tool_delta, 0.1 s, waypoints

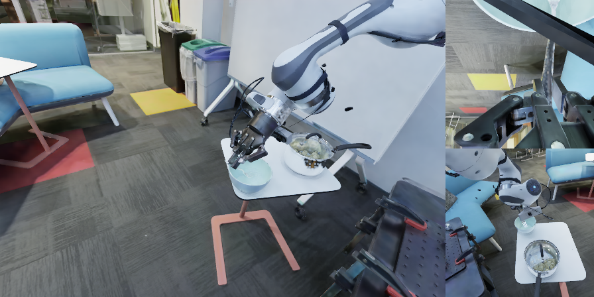R 74 417 490, -54 72 -44, 62 -2 -79, 13. Camera 561, 6 60 80, 99 -10 0

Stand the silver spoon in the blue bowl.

R518498517501503497487
